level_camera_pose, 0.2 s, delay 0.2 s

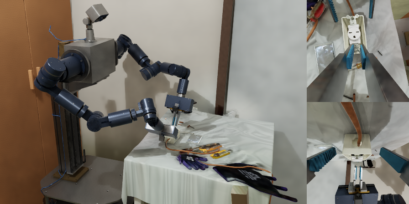R 84 822 1692, 32 65 69, -90 -1 43, 92. L 125 786 1783, -22 90 -37, -86 0 51, 13. Camera 871, 0 34 94, 100 0 0
R521705673532565569410499543092 L531696696478590463414500551013

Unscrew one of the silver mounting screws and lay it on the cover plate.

R522707674532565569409499543084 L531697695478590463414500551011
